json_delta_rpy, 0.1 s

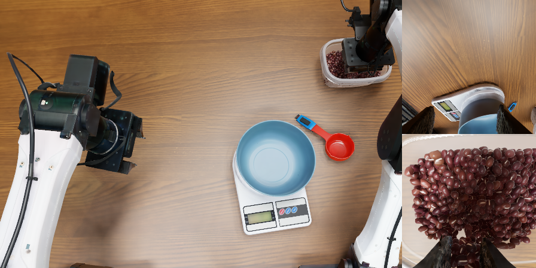R 467 -323 80, 6 0 -100, 2 -100 0, 19. L 250 167 209, 8 -29 -95, 96 -25 16, 48. Camera 33 42 912, 33 0 -95, -4 -100 -1

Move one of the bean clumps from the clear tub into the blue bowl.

{"right": {"position": {"x": -0.4, "y": -0.1, "z": -0.5}, "rotation": {"roll": 0.1, "pitch": 0.2, "yaw": 0.0}, "grip": 0.07}}
